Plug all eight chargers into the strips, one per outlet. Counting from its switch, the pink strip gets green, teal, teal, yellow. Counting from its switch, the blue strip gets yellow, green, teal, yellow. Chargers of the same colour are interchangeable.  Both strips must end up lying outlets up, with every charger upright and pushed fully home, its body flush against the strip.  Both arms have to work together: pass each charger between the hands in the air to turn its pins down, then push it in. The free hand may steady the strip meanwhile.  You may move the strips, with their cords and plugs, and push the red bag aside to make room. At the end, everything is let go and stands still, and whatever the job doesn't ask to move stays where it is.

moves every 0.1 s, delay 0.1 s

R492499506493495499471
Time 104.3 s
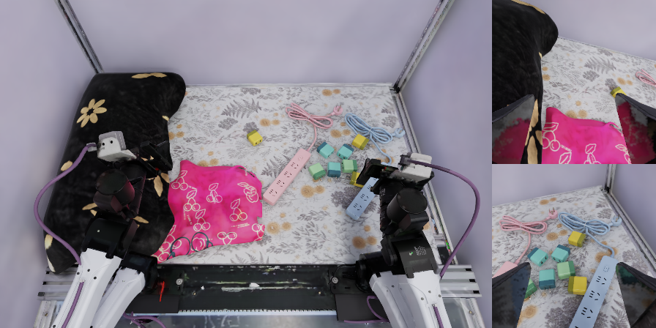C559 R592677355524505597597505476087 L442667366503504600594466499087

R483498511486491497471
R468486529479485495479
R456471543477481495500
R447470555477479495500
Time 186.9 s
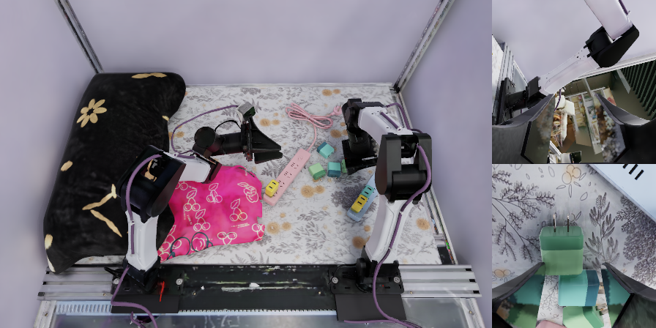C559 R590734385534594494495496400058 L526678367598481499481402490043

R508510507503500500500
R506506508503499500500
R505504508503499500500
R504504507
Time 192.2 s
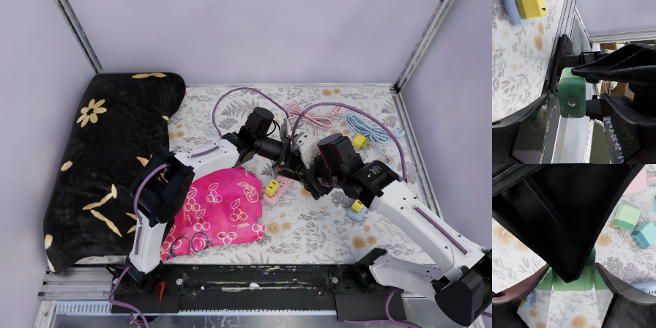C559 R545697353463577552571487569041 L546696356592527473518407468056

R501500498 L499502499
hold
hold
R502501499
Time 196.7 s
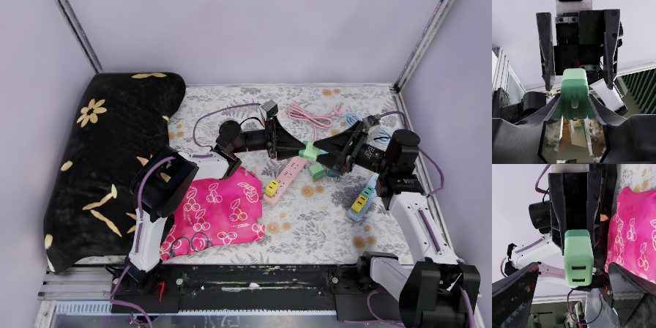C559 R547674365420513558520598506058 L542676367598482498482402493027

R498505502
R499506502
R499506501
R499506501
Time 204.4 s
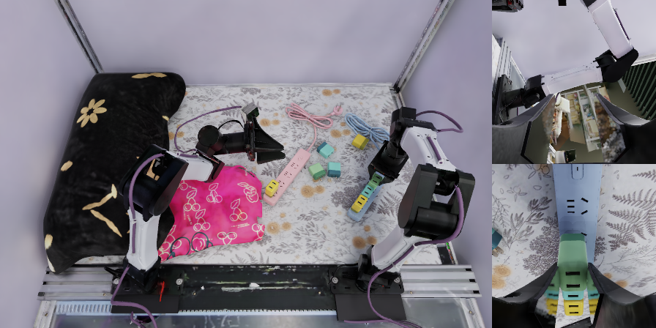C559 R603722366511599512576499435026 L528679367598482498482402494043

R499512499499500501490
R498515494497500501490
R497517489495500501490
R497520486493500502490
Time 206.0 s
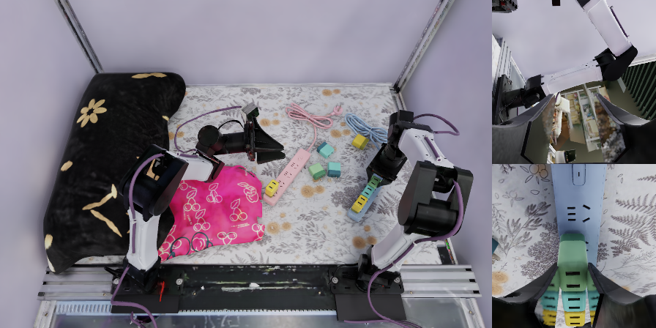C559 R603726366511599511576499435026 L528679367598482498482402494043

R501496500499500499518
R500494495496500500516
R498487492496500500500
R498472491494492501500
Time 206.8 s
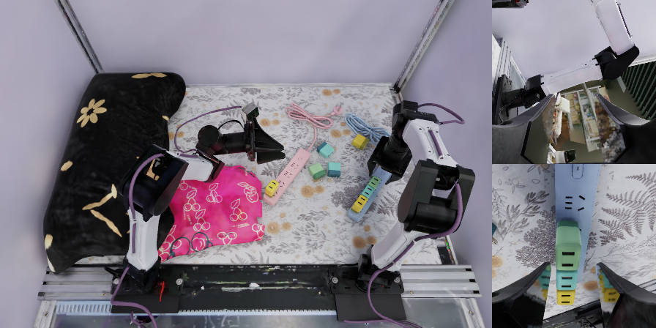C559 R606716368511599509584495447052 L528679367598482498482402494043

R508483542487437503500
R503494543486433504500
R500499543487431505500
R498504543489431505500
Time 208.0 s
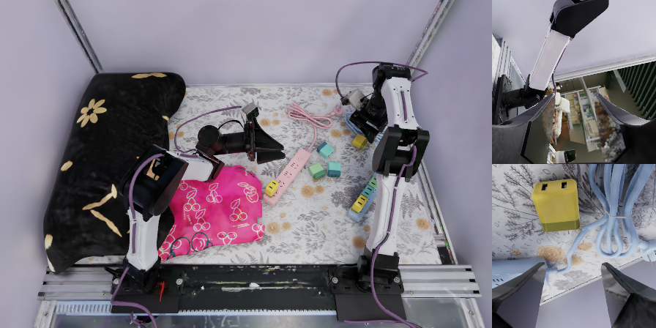C559 R611725409500600503567497574058 L528679367598482498482402494043

R484502500499495505500
R486502500499496505500
R486502500499496505500
R486502499499497505500
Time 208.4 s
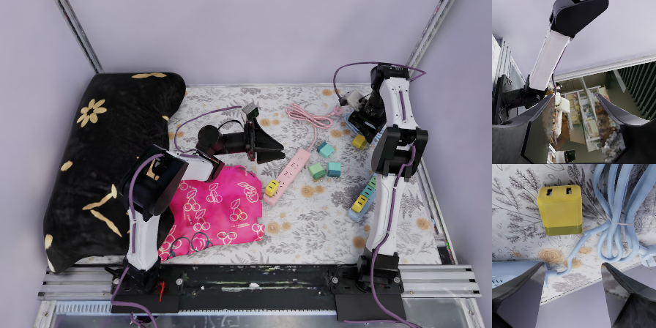C559 R610726410500600503565498576058 L528679367598482498482402494043

R486502499499497505500
R487502499499497505500
R488502499499497504500
R491501498499498503500
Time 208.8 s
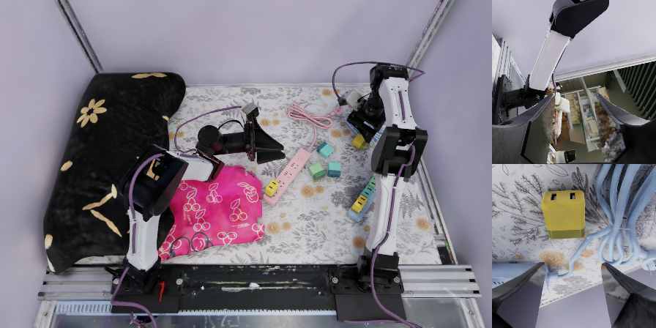C559 R608726410497600503564499577058 L528679367598482498482402494043

R496501498
R499501497
R501500498
R502500499
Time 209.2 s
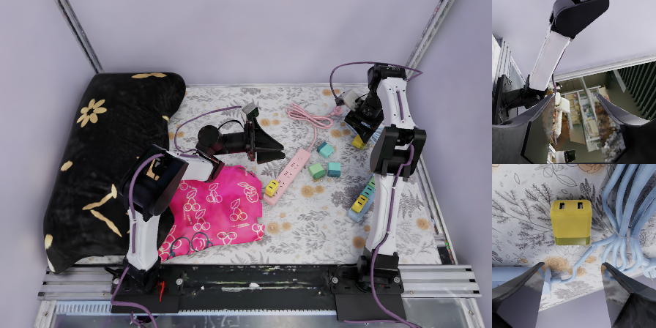C559 R606726410495600503563501578058 L528679367598482498482402494043

R502499499
R502499499
R500501504502500501500
R498504508504500503500
R496508510506500505500
R495512511508500507500
R494516512508499506500
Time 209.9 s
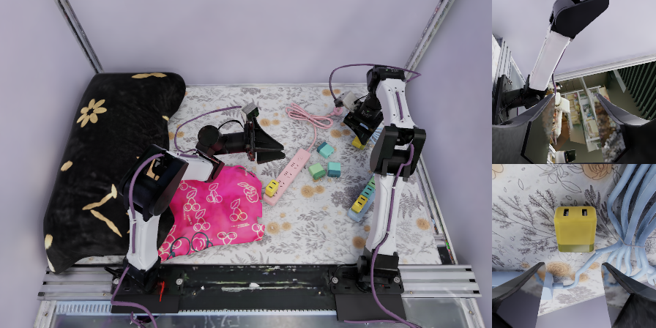C559 R605732409491600501563505578058 L528679367598482498482402494043

R494514515510499504500
R495509516510499502500
R494508512507499502500
R497497513508500500500
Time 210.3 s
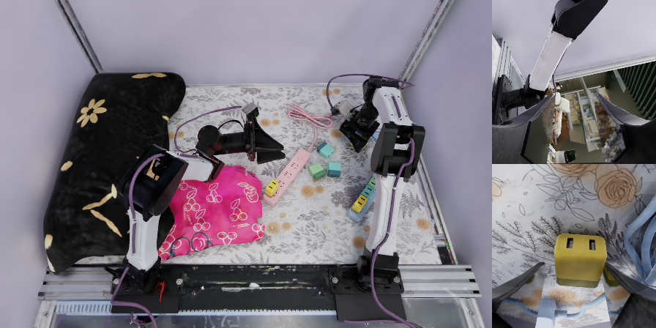C559 R603739409488599501562507578058 L528679367598482498482402494043

R499492513507500500500
R499492513507500500500
R499492513507500500500
R499492513507500500500
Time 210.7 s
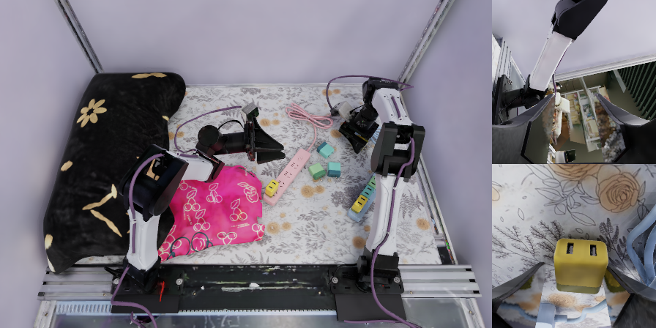C559 R603740409487599501562507578058 L528679367598482498482402494043

R499492513507500500500
R499492513507500500500
R499492511506500500500
R499492506504500500500
R499492501
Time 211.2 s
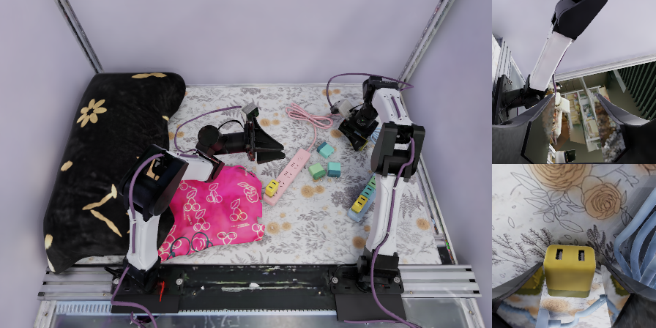C559 R603740412487599506562503578058 L528679367598482498482402494043

R499492499
R499492499
R499493499
R499496499
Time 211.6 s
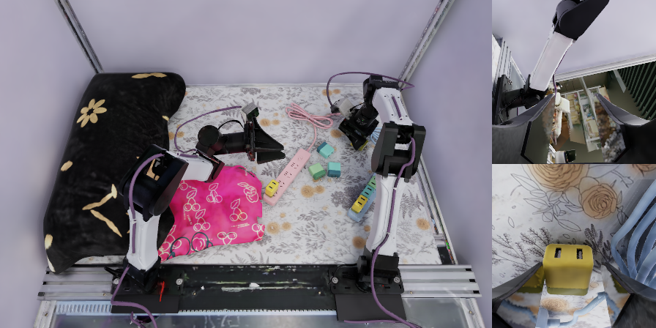C559 R603739412487599508562502578058 L528679367598482498482402494043

R499499498
R500501497
R500502497
R500502497
R500502497498500500469 L506499517507483498526
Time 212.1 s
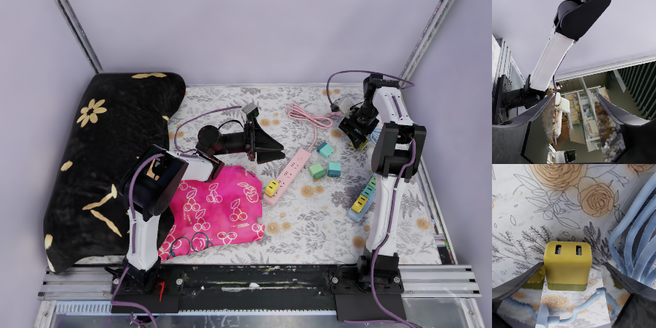C559 R603738413487599509562501579058 L528679367598482498482402494043

R500501497499500500469 L511497534513466495526
R500501498499500500477 L514505539518450498519
R500501499499500500486 L514512533521443503500
R500497493496500500486 L504520524522440512500
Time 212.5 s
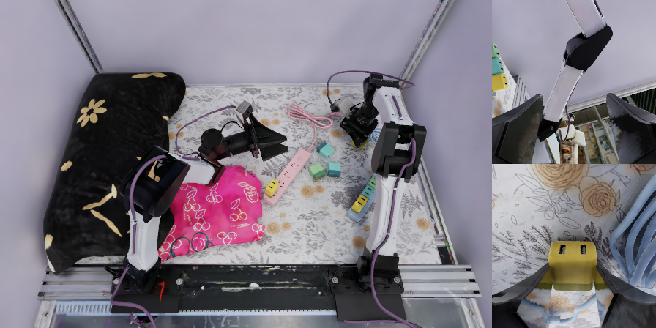C559 R603738412487599508562501579041 L532682376593479529485404478069

R499494487494500500486 L492524522522439519500
R496478493496509500490 L484530517518447523500
R494462501500518500490 L482534512514456525500
R479450509506535501490 L491523513509471519500
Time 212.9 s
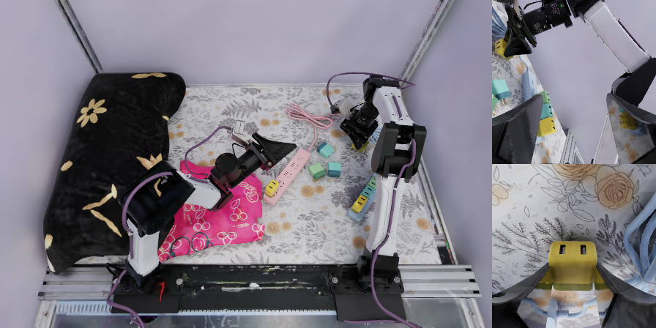C559 R602735410487599504564505577041 L534689377576485563513409462069

R464449509509549502490 L500512515506482513500
R447453497507559506490 L501501514504490507500
R437453492508564509490 L503497510503495503500
R436456491509567512490 L502503504502498503500
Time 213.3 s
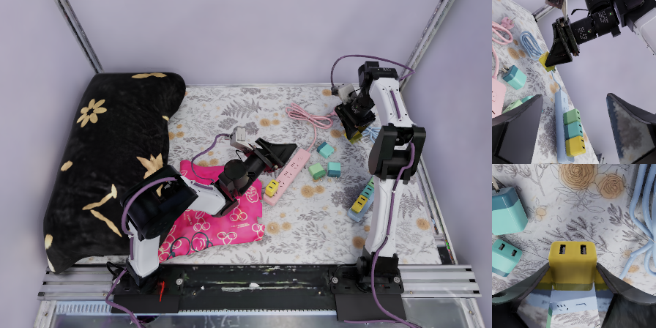C559 R587720408488598514591506540041 L533691381563488576531414460069

R438460494510569514490 L502508500501500503500
R442464497510570518490 L503507499500501503500
R443466499511570521490 L503507498500501503500
R446467499510569524490 L503507498500501503500
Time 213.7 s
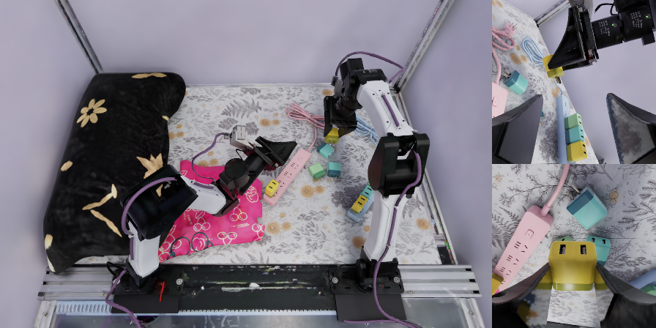C559 R566708400486596526597518483041 L533691381563488577532414460069

R448465501511568527490 L503506498
R453466500510563528490 L503505498
R458468498509558528490 L503503498
R467476496508545522490 L503501498
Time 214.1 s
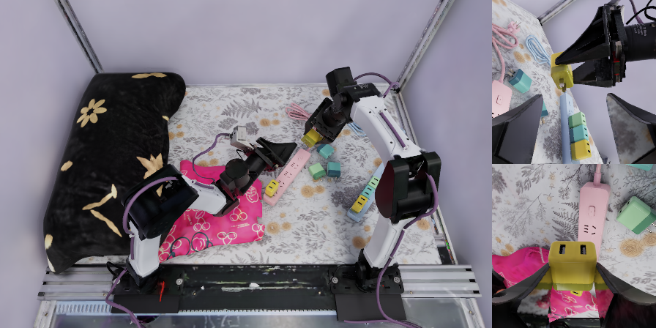C559 R551701392483592536572537441041 L533693381563489577534415460069

R475484495508534516490 L502499498
R478493493507522509490
R479499491506514505490
R482500496506509502490
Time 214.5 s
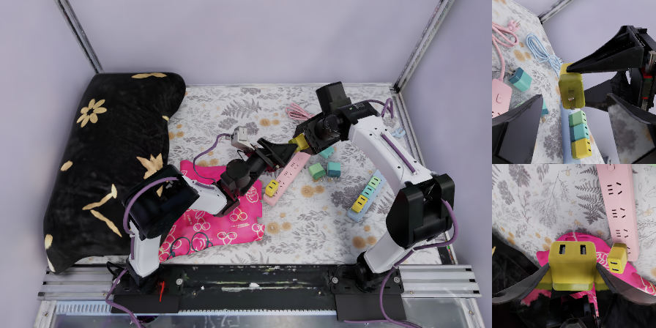C559 R542697383481588543546546424041 L533693381563490577534415460069

R487500501506506500490
R495499509506505499490 L500499500500500499486
R499498512506504499490 L500499500500500499486
R501498514506504499490 L500499500500500499489
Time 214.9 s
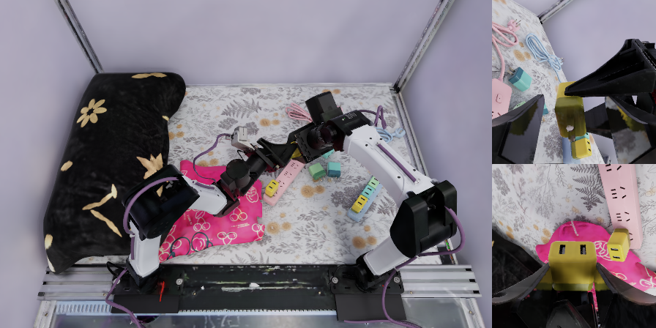C559 R537697378481588543544547423041 L533693381563490577534415460061

R501498514506504499490
R501498514506503499490
R501498514506503499490
R501498514506503499490
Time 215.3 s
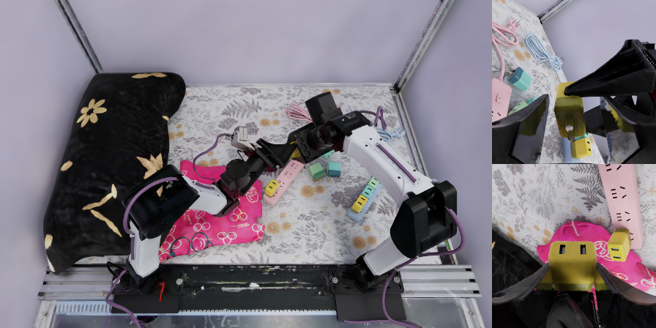C559 R537697378481588543543547423041 L534693381563490577534415460056

R501498514506503499490
R501498513505502499490
R501499510504502499490
R501500506
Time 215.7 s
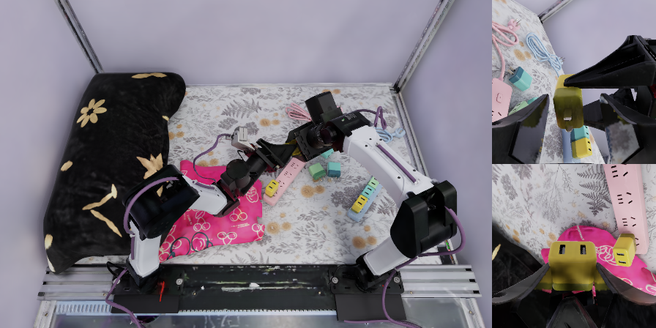C559 R537696381482586547542550424041 L534694381563490577534415460056

R500501503 L500498500
R500502500
R500503499
R500503499
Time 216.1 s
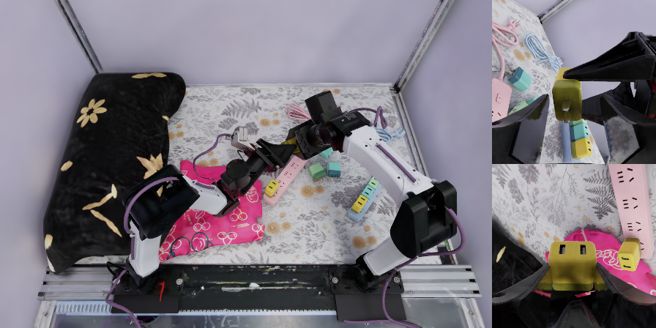C559 R537696382483585549542551425041 L534693381563489577534415460056

R500503499
R500503499
R500502499
R500502499
R500502499
R500502499
R500502499
R500502499
R500502499
R500502499
R500502499
R500502499
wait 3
L497498502501498498500
L494495503502496495500
L494500503501496495500
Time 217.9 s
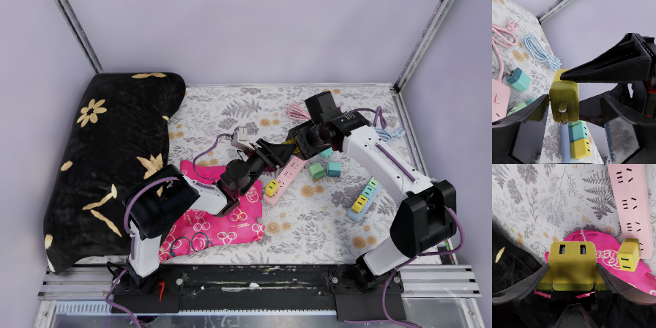C559 R537697382483586549542551425041 L534693381563488577533415460056

L493505502500496497500
L494508501499497499500
L495508499
L495508499
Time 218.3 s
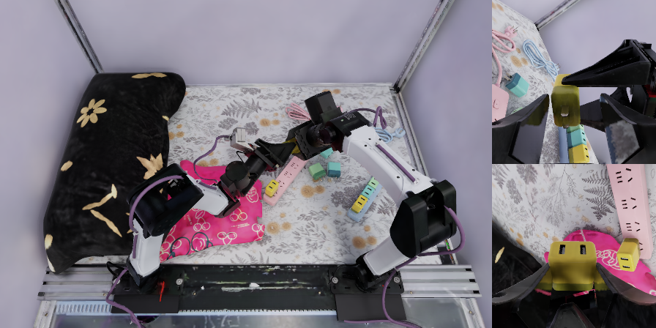C559 R537697382483586548542551425041 L533693382561485578531414460056

L496508498
L496509498
L496508498
L496509498
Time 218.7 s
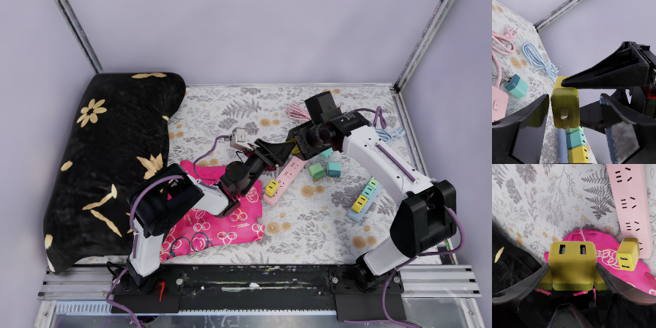C559 R537697382483586548542551425041 L533692382560485578531414459056

L497508498
L498505499
L499502499
hold
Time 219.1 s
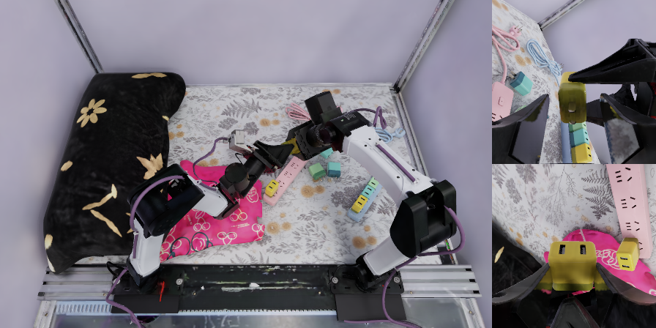C559 R537697382483586548542551425041 L532694381560486579532414461056

hold
hold
L500499500500500500460
L501499500500500500460
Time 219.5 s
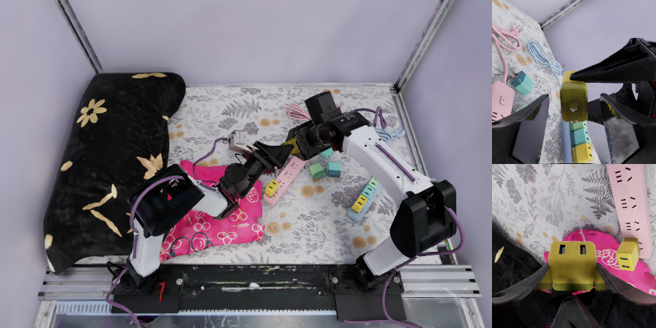C559 R537697382483586548542551425041 L532695381560487579532414461050

L501499500500500500468
L501499501500500500486
R500500500500500500518 L501499501500500500486
R500500500500500500518 L501498501500500500486
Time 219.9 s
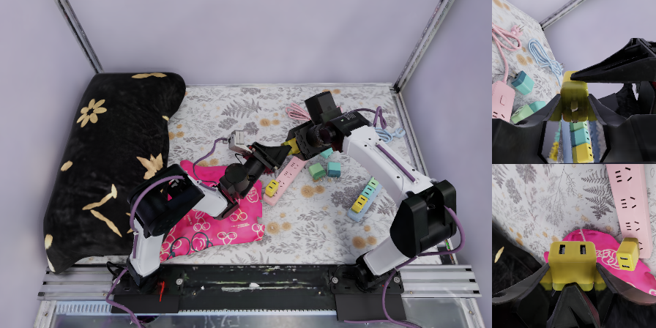C559 R537697382483586548542551425042 L532695381560487579532414461027

R500499500500500500516
L501499500
R501498492497499500500 L501498497500502499490
R502496485495498499500 L502497494500504498490
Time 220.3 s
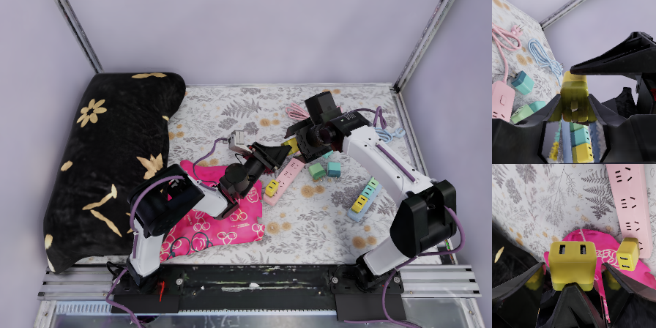C559 R537697382483586548542550424057 L532695381560487579532414461027

R501474476496493507520 L512496482494516493490
R499449471499488515520 L522495471490528489490
R505419473509483525514 L530485467483543485490
R512396477519480533500 L533476470479552482490
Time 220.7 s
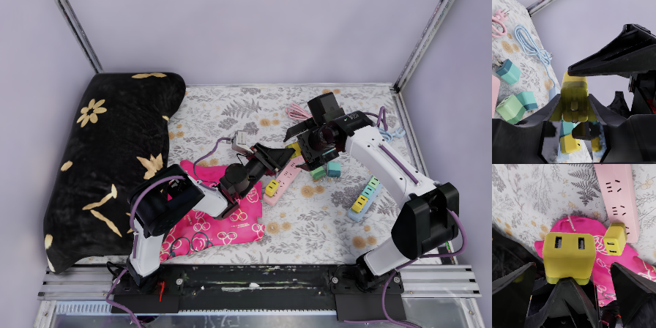C559 R537694376476588540542547423077 L536694377569487571522410463027

R520397476531474536500 L525469475474557483490
R522406475540469537500 L515471475470561487490
R526435477548470531500 L500478478471557495490
R529459481552473524500 L490479484474552499490
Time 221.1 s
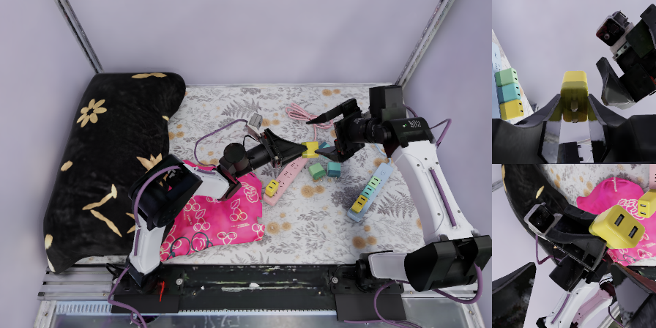C559 R550667370441558556528580446077 L544683372594482528486402484027

R517487482549475517500 L486484492482537502490
R503500482548476512500 L486489499488524502490
R492509480537479507500 L490498499492514503490
R490512480527484504500 L494502499495508503490
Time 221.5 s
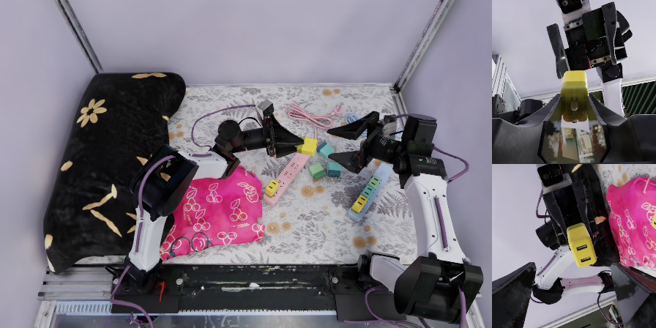C559 R556673366427532560518594472077 L541677371598483504483402500027

R492496495523492501500 L496503502497504502490
R493486509520499499500 L496502505
R482485517516499499500 L496501506
R471489520512498499500 L497501507
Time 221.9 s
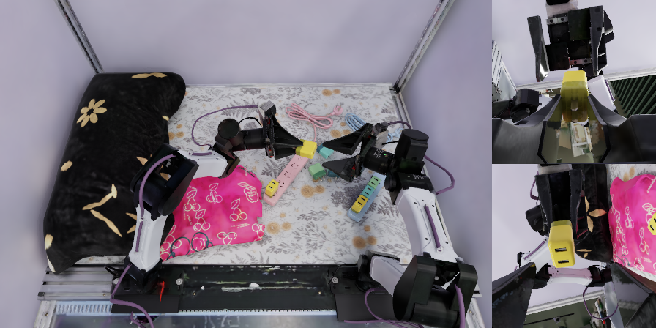C559 R553676365422520559516598489077 L540677370599484499484401504027

R472497516507497500500 L497501507
R480501513504499500500 L498501505
R491497509505501500480 L499501503
R495495506506501500480
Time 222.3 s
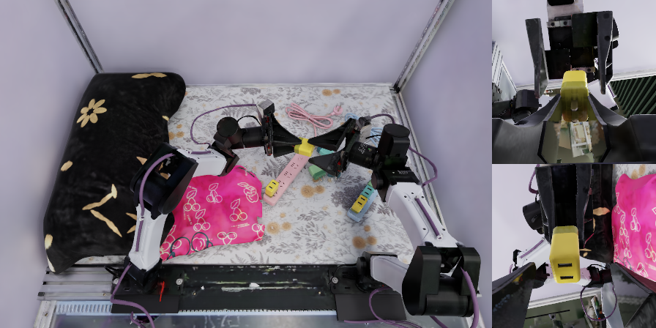C559 R545678368419520555517598490072 L540678372599484499485401505027

R496494504506500500485
R498495504505500499500
R499495504505500499500
R499494503505501499500
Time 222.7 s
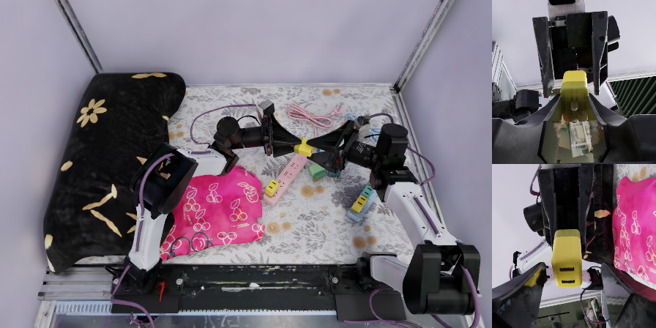C559 R544678368419519555517598490057 L540678372599485499485401505027

R499494503505500499500
R499494502505500499500
R499495502504500500500
R500495501503500500500
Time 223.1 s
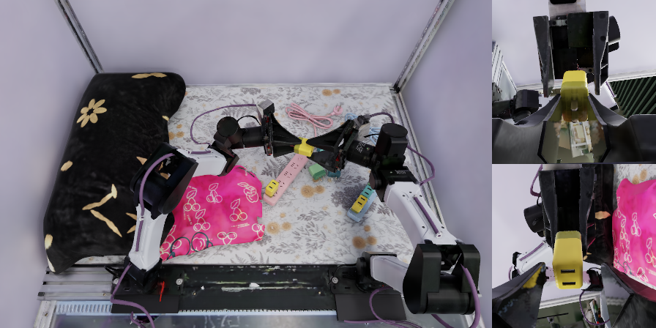C559 R544677369419518556517598492057 L540678372599485499485401505027

R500497501
hold
hold
hold
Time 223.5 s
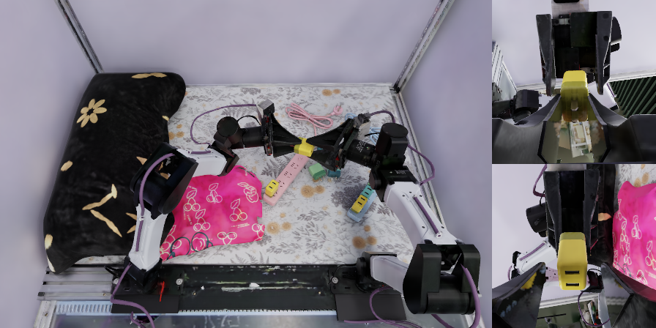C559 R544677369419517556517598494057 L540678372599485499485401505027

hold
R500500500500500500460
R500499500500500500460
R500500500500500500467
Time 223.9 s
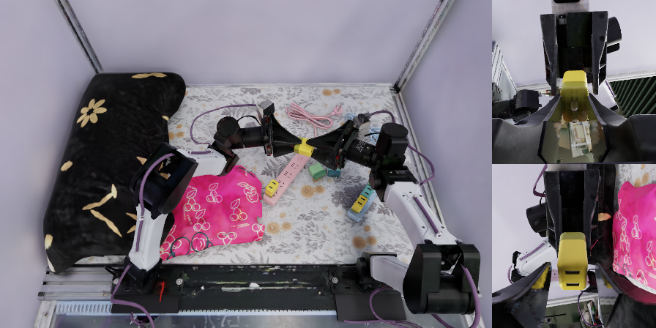C559 R544677369419517556517598494036 L540678372599485499485401505027

R499499500500500500486
R499499500500500500486
R499500500500500500486
L500500500500500500518
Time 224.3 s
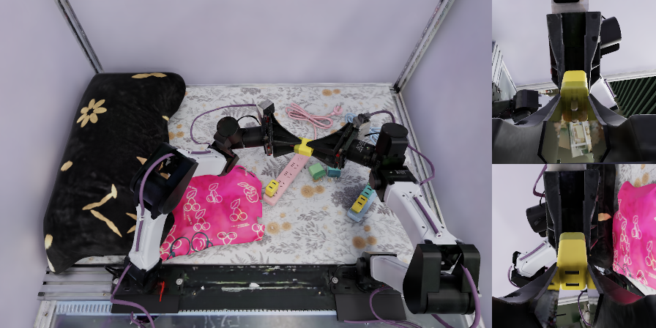C559 R544677369419517556517598494026 L540678372599485499485401505027

L499500500500500500518
R501502498499500499490 L494498496501502499516
R503504496498500499490 L488497493503503498500
R516514506495507493490 L471501494502503499500
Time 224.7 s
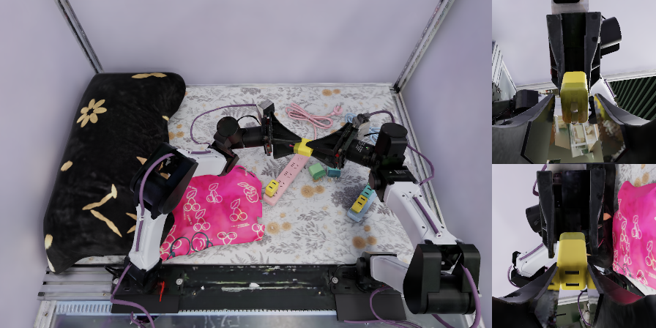C559 R544677369419517556517598494026 L539677371599484499484401505043

R528524515492514487490 L455507497501501500500
R545535530488521476490 L456509499499499501500
R557542540485525468490 L464501499501498500500
R568552537480524460490 L481489492504500498500
